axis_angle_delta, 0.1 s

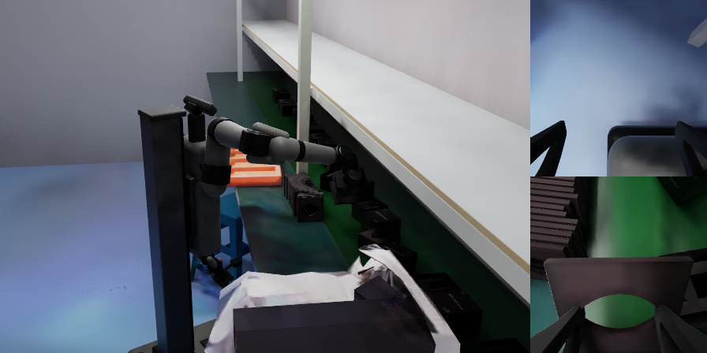R 414 -345 131, 28 59 -76, 92 -40 4, 55. L 278 216 -494, 53 0 -85, 0 -100 0, 89. Base. Camera -816 -1686 840, 52 78 -34, 83 -56 0

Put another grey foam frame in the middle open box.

right position: 1.7 -1.5 -0.9; rotation: -0.84 0.50 0.23 6.9; gripper: 6.3
left rotation: 0.63 -0.21 0.75 0.1; gripper: 8.9
base: 0.0 0.0 0.0
